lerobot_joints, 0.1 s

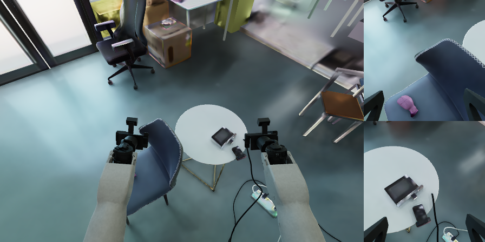R joints 5 -9 -1 98 -1 -40 1, 606 -288 1031, 80 -6 -59, 2 -99 12, 89. L joints -5 9 -1 -98 1 40 0, 607 274 1032, 80 5 -59, -3 -99 -13, 89. Torso joints -30. Base. Camera 160 58 1739, 59 0 -80, 0 -100 0
{"right_j1.pos": 5.0, "right_j2.pos": -8.6, "right_j3.pos": -0.6, "right_j4.pos": 98.2, "right_j5.pos": -0.7, "right_j6.pos": -39.7, "right_j7.pos": 1.1, "right_grip.pos": 99, "left_j1.pos": -4.8, "left_j2.pos": 8.7, "left_j3.pos": -1.0, "left_j4.pos": -98.4, "left_j5.pos": 1.0, "left_j6.pos": 40.0, "left_j7.pos": 0.1, "left_grip.pos": 99, "t1.pos": -30.0, "forward.pos": 0.0, "left.pos": 0.0, "turn_left.pos": 0.0}

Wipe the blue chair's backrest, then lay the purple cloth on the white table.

{"right_j1.pos": 5.0, "right_j2.pos": -8.6, "right_j3.pos": -0.6, "right_j4.pos": 98.2, "right_j5.pos": -0.7, "right_j6.pos": -39.7, "right_j7.pos": 1.1, "right_grip.pos": 99, "left_j1.pos": -4.8, "left_j2.pos": 8.7, "left_j3.pos": -1.0, "left_j4.pos": -98.4, "left_j5.pos": 1.0, "left_j6.pos": 40.0, "left_j7.pos": 0.1, "left_grip.pos": 99, "t1.pos": -30.0, "forward.pos": 9.7, "left.pos": -1.0, "turn_left.pos": -0.1}
